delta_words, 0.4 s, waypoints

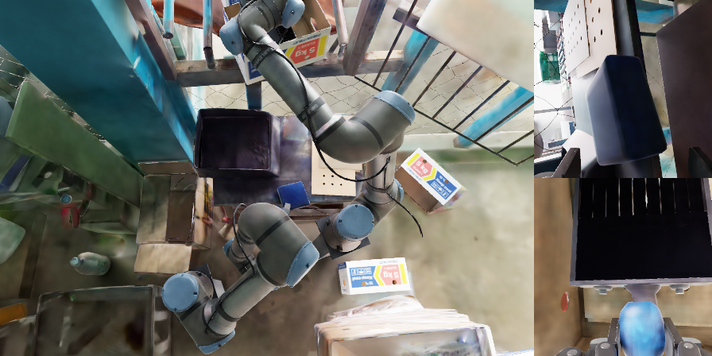R -45 997 798, -3 99 9, 36 10 -93, 37. L 74 1389 301, 22 47 85, -12 88 -46, 87. Camera 2031, 0 95 30, 100 0 0

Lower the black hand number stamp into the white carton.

R left 3 down 15 near 1 tipaway 0 close 37 L right 0 tipaway 0 open 1
